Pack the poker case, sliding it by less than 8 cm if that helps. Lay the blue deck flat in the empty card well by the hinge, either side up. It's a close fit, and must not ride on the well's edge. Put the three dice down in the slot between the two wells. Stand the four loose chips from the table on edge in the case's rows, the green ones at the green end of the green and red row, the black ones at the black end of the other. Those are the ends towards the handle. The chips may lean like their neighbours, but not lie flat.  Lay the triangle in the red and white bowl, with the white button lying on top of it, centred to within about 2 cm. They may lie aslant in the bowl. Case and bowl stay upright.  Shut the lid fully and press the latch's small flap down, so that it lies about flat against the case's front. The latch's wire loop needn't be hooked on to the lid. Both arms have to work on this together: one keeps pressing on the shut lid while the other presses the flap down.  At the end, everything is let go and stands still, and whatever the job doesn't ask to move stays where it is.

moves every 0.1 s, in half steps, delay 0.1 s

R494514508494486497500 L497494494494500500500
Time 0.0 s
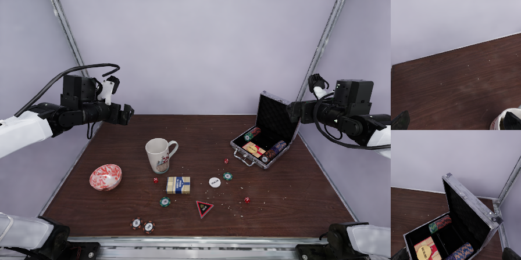C539 R595587390492536593599494511095 L435592392521545587595510472095

R485530517492472494500 L496488487489498503500
R496564540482456493460 L529498464476506501500
R503586558476446492460 L564502442468514498500
R520600575476444498460 L601530423458522496500
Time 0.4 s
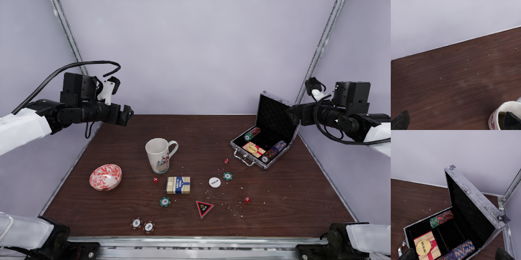C539 R597594394485543589598494519069 L436593390522551583595510469095

R525594584480444505460 L612560412451524497500
R525560573489454508460 L614584411449522502493
R527532563497466508467 L611592410449520505493
R526494550504476504485 L611590413453518509490
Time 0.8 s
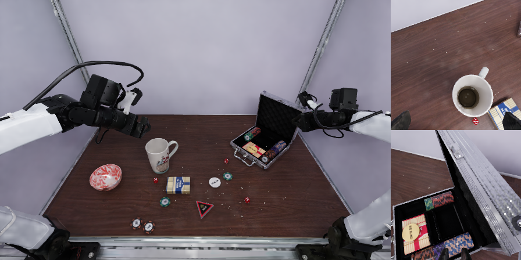C539 R605615406469558576593503536010 L455602377533568566588503453091

R530472546507484502500 L609586418456516509495
R533462546508490500500 L611584419459514512492
R536464546508494500500 L608588419459514515495
R522472529508494500500 L606590417460514519493
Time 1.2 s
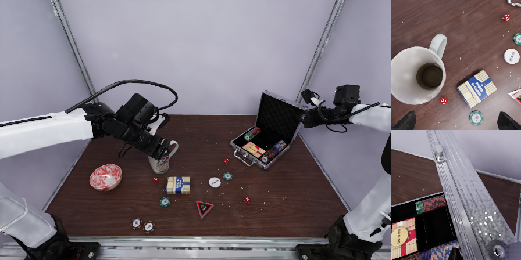C539 R611615412465557574592504540000 L471616365534582546582498443083

R508480517506492500500 L605594416461514523500
R497484506504492502500 L602596416464512526500
R493482504504492502500 L599598416467512529500
R494482506504492502500 L592592428471510528500
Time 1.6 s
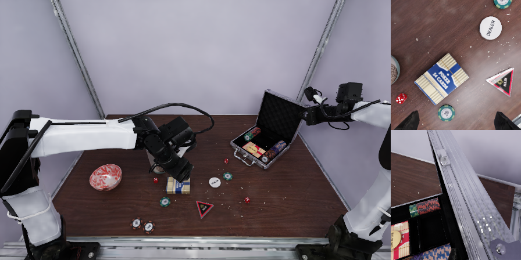C539 R614614415466556575592503539000 L492635350525594524575498433076

R494482506506494500500 L585586438475510526500
R497484506506494500500 L560568456484506518500
R497490503 L540550470491502511500
R499494501 L513522485494498506500
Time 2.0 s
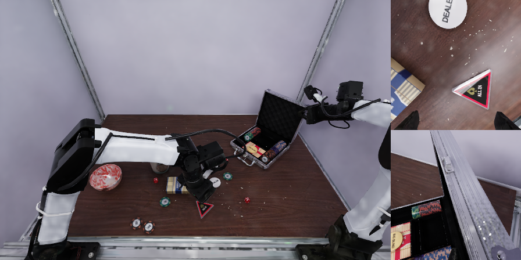C539 R613612416464555575591503542000 L506651340515598513569499427076

L507500496
L504492502
L503490500
L500492500
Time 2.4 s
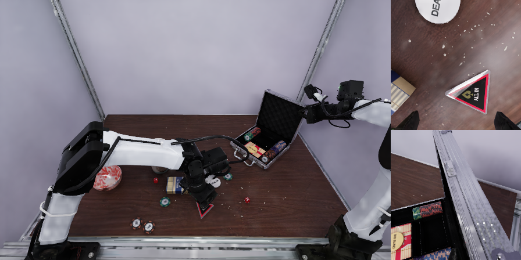C539 R613611416463554575590503543000 L507653339513598512569500427076

L500494500
hold
L496502498
L496504498
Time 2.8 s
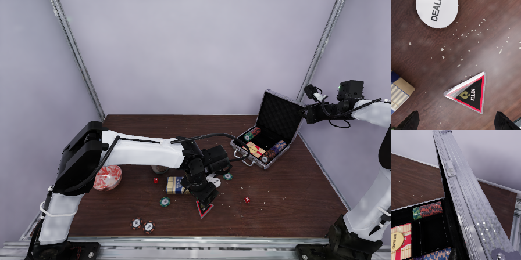C539 R613611416463554575590503543000 L508652339514598512569499428076

L497502500
hold
hold
hold
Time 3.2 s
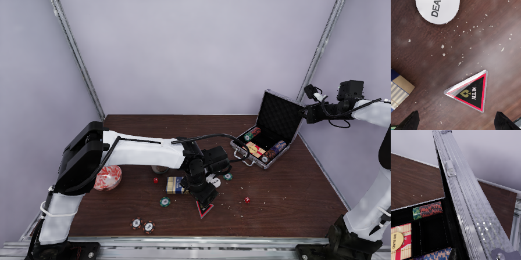C539 R613611416463554575590503543000 L507652339513598511570499428076

hold
L513512496502500496500
L526526489504498493500
L524548488503500494500
L519566488
L503574486500502500500
L490570487498502504500
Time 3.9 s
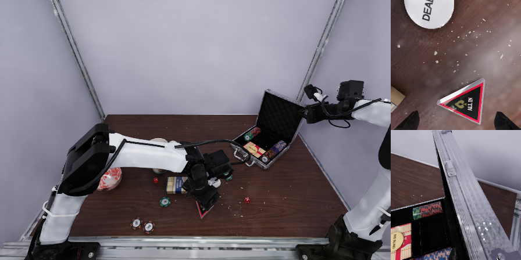C539 R613611416463554575590503543000 L509657338514598512570498429076

L493546490
L499526493
L502514493
L502512493
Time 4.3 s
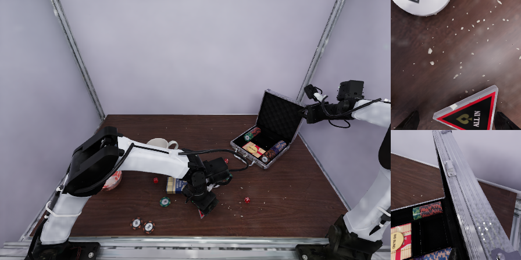C539 R613611416463554575590503543000 L508663338513599511570499429076

L497512491
L496510493
L497506494
L499504496
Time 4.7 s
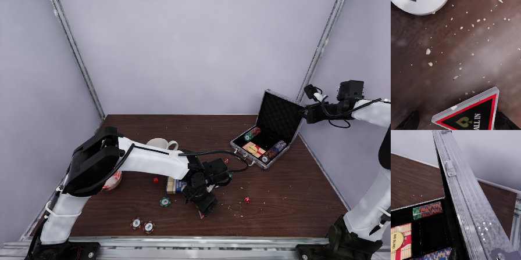C539 R613611416463554575590503543000 L508664337513599511570499429076

L499504496501500501471
L499504496501500501471
L497504497501500501480
L496504496501500501490
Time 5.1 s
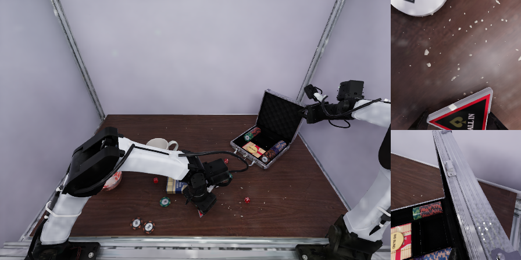C539 R613611416463554575590503543000 L509664337513598511570499429057

L496504496500500500491
L496504496499500501491
L496504496
L496504496
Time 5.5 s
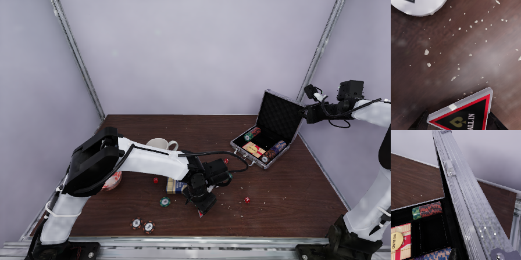C539 R613611416463554575590503543000 L509664337514598511570498429057

L496504496
L497504497
L497504497
L497504497
L497504497
L497504497
R489502488499502499500 L489486494500502506490
R475502477 L480468491497504508490
R435514452496496498500 L455434496496506510490
R398508431494488497500 L431398503496508510490
R356504419496474493514 L391372519496512507490
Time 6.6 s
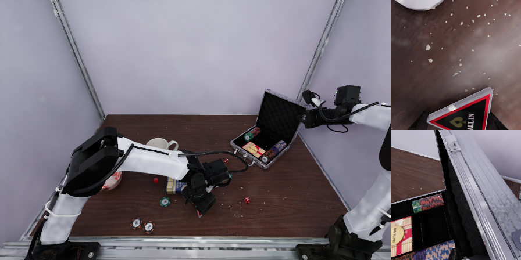C539 R610617412464558573591504542000 L507663336511599510570500429057

R339504416495464491506 L365358532497514500490
R338522417490460490512 L338370547499514499490
R341536414486460488505 L326390550497516500490
R342546413483458485526 L327412541496520501490
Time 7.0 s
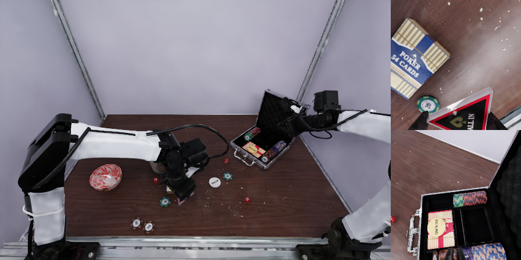C539 R585620401453562563581503558009 L488646341511599509569499427057

R344546412486456483519 L328424537496522501490
R345542413488454481532 L327434536497524500490
R345546413489454480520 L328438534499526496490
R348556413486454477531 L328448537500526494490
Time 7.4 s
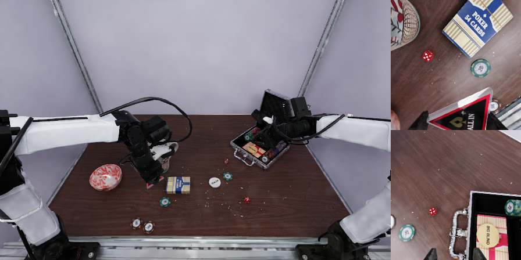C539 R559627389444569546565502576045 L461636349510599508567499426057

R348566416485452476519 L331458540504528493490
R350560419486450474526 L332478547507526493490
R347546424492450474514 L333494551513526493490
R347540424495446474512 L356526546513520493490
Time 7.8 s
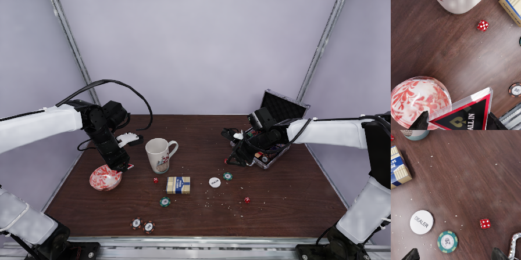C539 R534638375443579524543504590078 L433632358513599509567499426057

R349542420496444473500 L377550543514514495490
R360542426498446474500 L430556523509512495490
R371540432499450476500 L464554509503508494490
R398526448500462483500 L491530508503508494490
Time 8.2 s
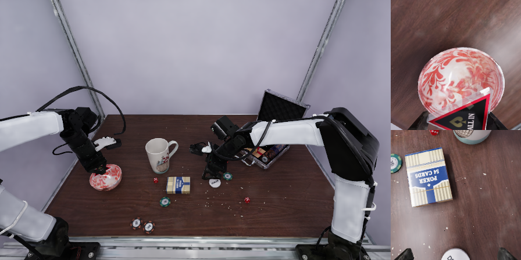C539 R508646365448585507517503599086 L413641360513599509567498426057

R420512463502474490500 L501512510504508493490
R460500475500486494500 L500494514509506495490
R483492485502492496500 L500490514509504495490
R496488490500496497500 L500490511506504494490
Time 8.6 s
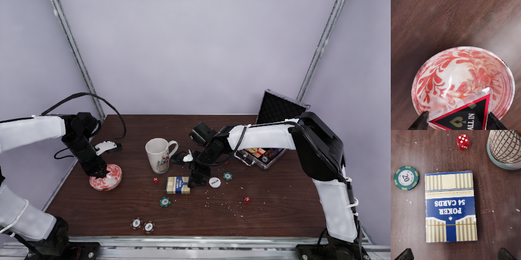C539 R496650360451587500504502600086 L413645360513599508566497425057

R497488491 L500490508504502496490
R496488490 L500488508504502496490
R496488490 L501490507
R496488493 L501490507
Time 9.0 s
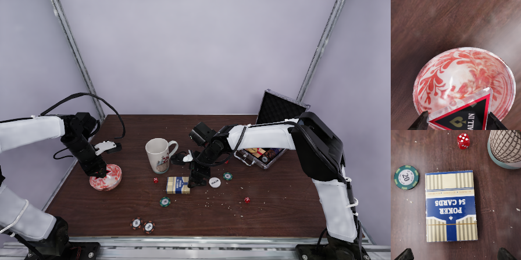C539 R496650360451587500504502600086 L413645360515599508565497424057

R496492493 L501490507
R497494494 L500490506
L500490506
L500492506
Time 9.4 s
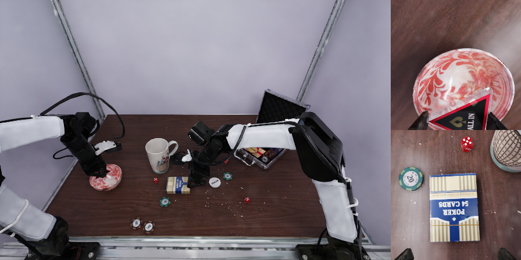C539 R496649359452588500503502600086 L413644360516598509565496424057

L500494503
hold
hold
hold
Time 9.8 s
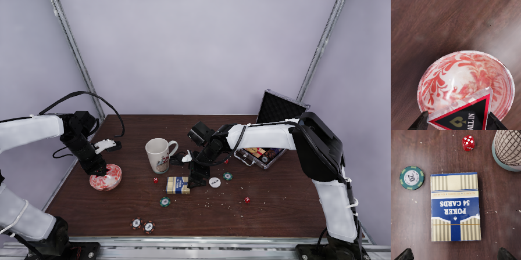C539 R496649359452588499503502600086 L413644361516598510565497424057

hold
R482500501500500500500 L508510509503498500490
R463502499500500497500 L517522517506498500490
R434510500500498500500 L518542519506498500490
R417528497499498499500 L517562512504500502490
R441550496497500497500 L511574497
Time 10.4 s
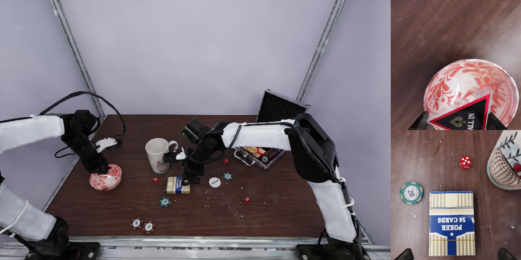C539 R490646360450587501501499600086 L414643364516598514565500424057

R470562498496502498500 L504576490493498501490
R503566497494506494500 L502566487493498501490
R511564503496506496500 L502562484490498501490
R513558502494506494500 L502550482490498501490
